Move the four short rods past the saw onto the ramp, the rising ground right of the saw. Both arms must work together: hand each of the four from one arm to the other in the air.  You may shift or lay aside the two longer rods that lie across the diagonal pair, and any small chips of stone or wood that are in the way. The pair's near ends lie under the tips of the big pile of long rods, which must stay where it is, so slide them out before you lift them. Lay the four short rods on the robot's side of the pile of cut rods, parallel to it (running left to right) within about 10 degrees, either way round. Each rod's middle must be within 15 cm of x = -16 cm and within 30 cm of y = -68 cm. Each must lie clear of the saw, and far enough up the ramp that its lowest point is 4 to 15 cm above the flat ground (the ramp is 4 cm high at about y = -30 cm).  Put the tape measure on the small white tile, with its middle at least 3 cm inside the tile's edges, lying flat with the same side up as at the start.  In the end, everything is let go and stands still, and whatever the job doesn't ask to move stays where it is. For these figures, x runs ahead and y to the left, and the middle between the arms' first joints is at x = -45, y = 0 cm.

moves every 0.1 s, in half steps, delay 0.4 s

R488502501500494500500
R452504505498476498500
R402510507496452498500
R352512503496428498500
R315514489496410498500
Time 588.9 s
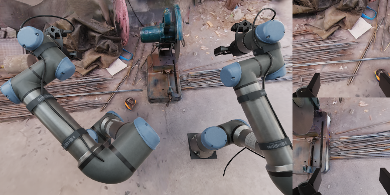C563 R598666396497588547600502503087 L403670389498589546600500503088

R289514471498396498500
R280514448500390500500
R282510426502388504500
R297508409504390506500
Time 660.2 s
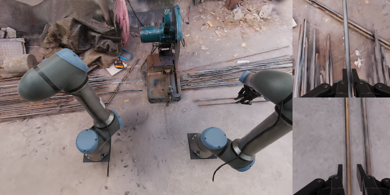C563 R663773381460592499496500600023 L388768408548588505511500401009

hold
hold
hold
L489512485
L460540441500500502492
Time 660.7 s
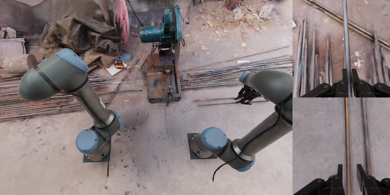C563 R663773381460592499496500600023 L389768408548588505511500401009

L425578379500498504492
L408608318
L426618279498498502492
L461612262
L499594273500500498492
L530570307
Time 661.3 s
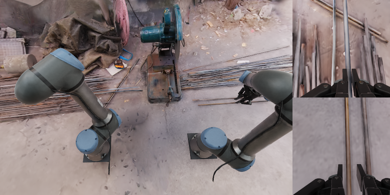C563 R663773381460592499496500600023 L381776394547588505511500401009

L542546355502500494492
L536526411
L517512461
L503504490
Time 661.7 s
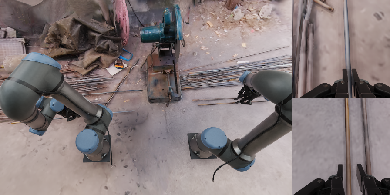C563 R663773381460592499496500600023 L375795354546588504511499401009

hold
hold
hold
L500500498500500500514
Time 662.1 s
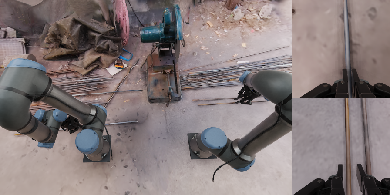C563 R663773381460592499496500600023 L381800338548587505510500401009

L500500498500500500507
L500500500500500500519
L500500500500500500508
L500498500500500500511
hold
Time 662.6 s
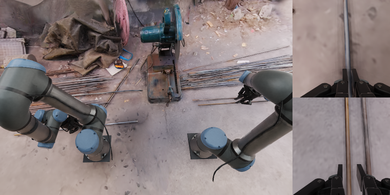C563 R663773381460592499496500600023 L381800338548587505510500401014

L500480502
L498462504
L497430520
L499414538
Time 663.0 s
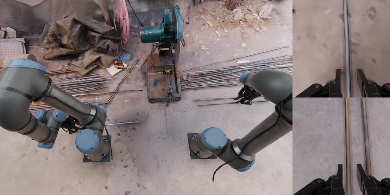C563 R663773381460592499496500600023 L381800338548587505510500401027

L498404554500502498500
L498406558
L500424548
L501442538
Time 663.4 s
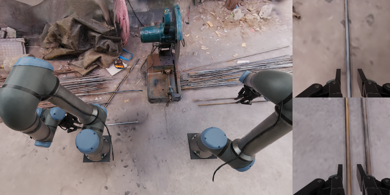C563 R663773381460592499496500600023 L381792340549587505511500401027

L501472520
L501488510
hold
hold
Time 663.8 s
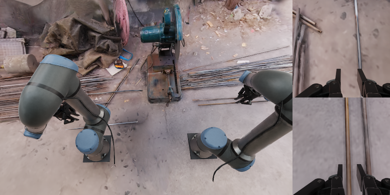C563 R663773381460592499496500600023 L380776349550587505510499401027

L497502514
L488510553
L478522608500498502500
L484538662
L504552696
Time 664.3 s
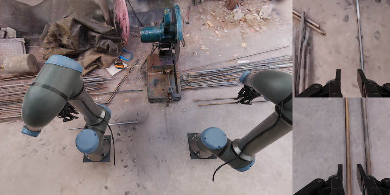C563 R663773381460592499496500600023 L380774351549587504510499401027

L534562712
L559564702
L570558667500500496500
L558542608
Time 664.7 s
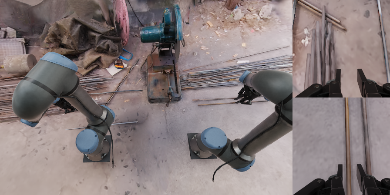C563 R663773381460592499496500600023 L377778371548587505511500401027

L530520548
L507506512
hold
hold
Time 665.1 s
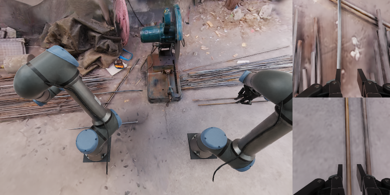C563 R663773381460592499496500600023 L388790407550586505511499401027

hold
L500502500
L500504500
L500506498502502500500
L500506498
L500506498
L498506498
L498506498
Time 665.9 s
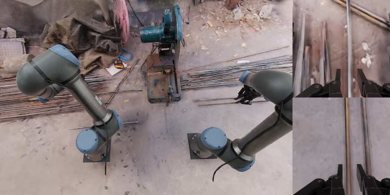C563 R663773381460592499496500600023 L389791409550586505511499401027

L498506496
L498506496
L498506496
L498506498498500500500
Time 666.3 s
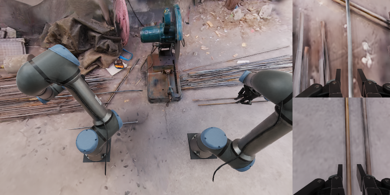C563 R663773381460592499496500600023 L389792409550586505510500400027

L498504498
L498504498
L500504498
L500506498
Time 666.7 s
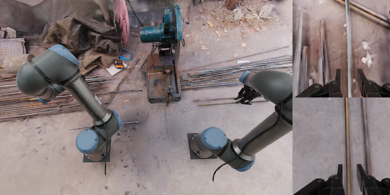C563 R663773381460592499496500600023 L389793409550586505510500400027

L500506496
L500508496
L500508496
L500506498
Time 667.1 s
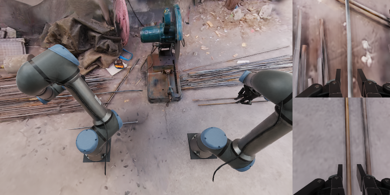C563 R663773381460592499496500600023 L389794408550586504510499400027

L500506496
L500506496
L500506496
L498504498
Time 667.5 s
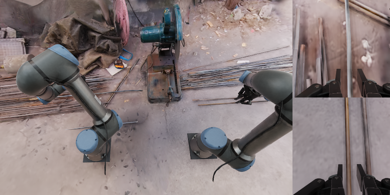C563 R663773381460592499496500600023 L389795408550586504509499400027

L498504498
L498506498
L498506498
L498506498
